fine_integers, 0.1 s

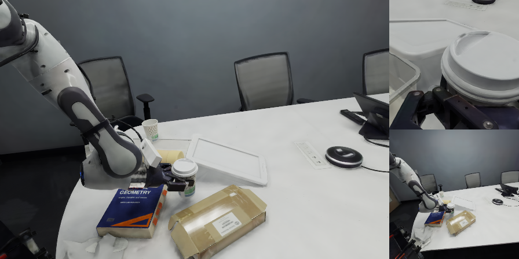R 644 -104 112, 79 -45 -42, -50 -87 0, 80. Camera 124 -535 637, 72 52 -45, 54 -83 -10
64438,-10399,11233,23537,-6320,15064,8014

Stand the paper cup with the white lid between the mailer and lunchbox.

64530,-10554,7654,23520,-6272,15056,8070
